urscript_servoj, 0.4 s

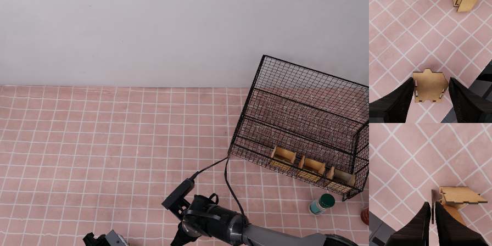R joints 57 101 -61 -2 48 13, 177 -14 59, 4 5 -100, 73 -68 0, 9. L joints -49 50 -10 -6 23 3, 119 160 64, 33 -36 -87, -74 -67 0, 50. Camera 18 8 939, 47 0 -88, 0 -100 1
servoj([0.9980, 1.7625, -1.0614, -0.0409, 0.8443, 0.2193]) # right
rq_move(233) # right
servoj([-0.8570, 0.8782, -0.1809, -0.1001, 0.4052, 0.0516]) # left
rq_move(126) # left

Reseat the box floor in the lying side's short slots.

servoj([0.9898, 1.8098, -1.1112, -0.0207, 0.9114, 0.1990]) # right
rq_move(239) # right
rq_move(154) # left
